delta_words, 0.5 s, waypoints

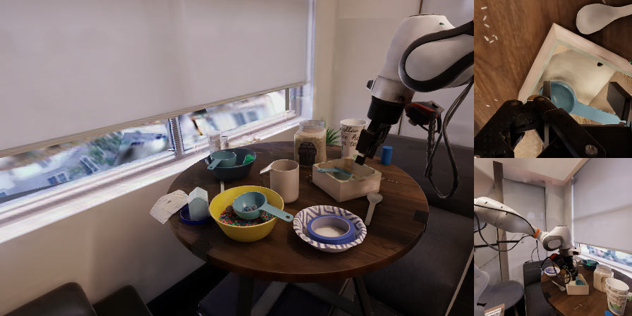R 329 298 651, -19 97 13, -73 -6 -68, 60. Camera 400, -3 38 92, 100 8 0

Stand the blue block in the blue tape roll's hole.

R right 157 down 8 away 166 tipnear 8 cw 27 tipright 8 close 1
